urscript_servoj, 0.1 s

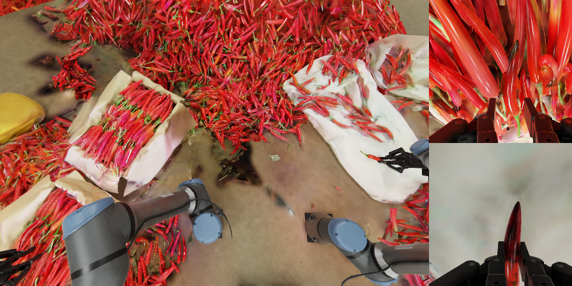R joints -135 -112 -109 -64 120 60, 351 -623 54, 18 52 -84, -94 33 0, 16. L joints 27 -123 -53 -120 78 -25, -103 897 274, 39 -29 -88, 58 81 0, 32. Camera 98 248 1024, 31 2 -95, 4 -100 -1
servoj([-2.3475, -1.9593, -1.8970, -1.1233, 2.0891, 1.0508]) # right
rq_move(208) # right
servoj([0.4752, -2.1468, -0.9281, -2.0987, 1.3567, -0.4348]) # left
rq_move(162) # left

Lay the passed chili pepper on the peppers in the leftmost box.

servoj([-2.3398, -1.9029, -1.8824, -1.1855, 2.0917, 1.0596]) # right
servoj([0.4689, -2.1309, -0.8776, -2.1623, 1.3537, -0.4408]) # left
rq_move(164) # left
